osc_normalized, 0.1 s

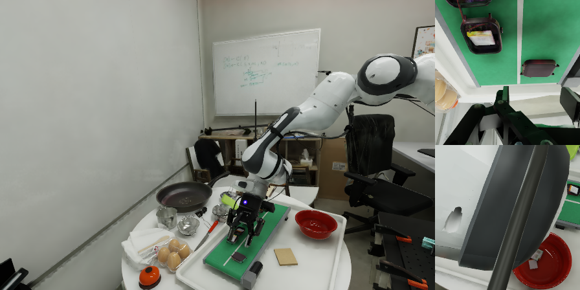R 634 172 98, 4 66 -75, -99 10 3, 64. Camera 331 745 604, 53 -81 -24, -84 -54 -4

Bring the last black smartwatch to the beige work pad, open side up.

[-0.010, 0.008, -0.022, 0.027, -0.003, 0.001, -0.45]
